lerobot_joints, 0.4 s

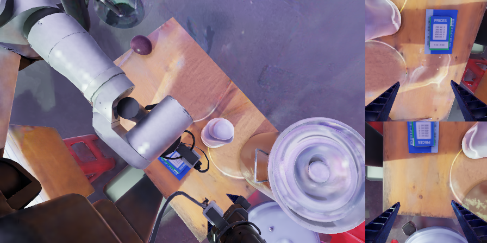R joints -65 -80 67 -133 -83 66 -116, 257 -175 181, -3 26 -96, 100 10 0, 96. L joints -95 61 -85 -125 -91 -73 -94, 283 114 211, 1 -5 -100, -99 -12 0, 95. Camera 306 74 761, 9 9 -99, 75 -66 1
{"right_j1.pos": -64.8, "right_j2.pos": -80.2, "right_j3.pos": 67.0, "right_j4.pos": -133.2, "right_j5.pos": -83.3, "right_j6.pos": 65.8, "right_j7.pos": -116.1, "right_grip.pos": 93, "left_j1.pos": -95.4, "left_j2.pos": 61.4, "left_j3.pos": -85.3, "left_j4.pos": -124.7, "left_j5.pos": -90.8, "left_j6.pos": -72.9, "left_j7.pos": -93.9, "left_grip.pos": 92}

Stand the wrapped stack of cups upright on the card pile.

{"right_j1.pos": -64.8, "right_j2.pos": -80.2, "right_j3.pos": 67.0, "right_j4.pos": -133.2, "right_j5.pos": -83.3, "right_j6.pos": 65.8, "right_j7.pos": -116.1, "right_grip.pos": 93, "left_j1.pos": -85.3, "left_j2.pos": 66.2, "left_j3.pos": -78.6, "left_j4.pos": -125.3, "left_j5.pos": -104.0, "left_j6.pos": -59.7, "left_j7.pos": -106.6, "left_grip.pos": 92}
